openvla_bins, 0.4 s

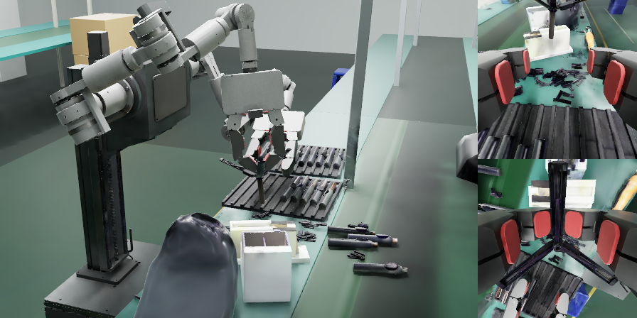R 62 32 1672, 10 98 17, -99 11 -4, 3. L 95 34 1902, -23 68 -69, -96 -2 29, 106. Camera 852, 0 -94 -34

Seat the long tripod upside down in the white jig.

133 131 111 129 117 118 0 128 128 128 128 128 128 255
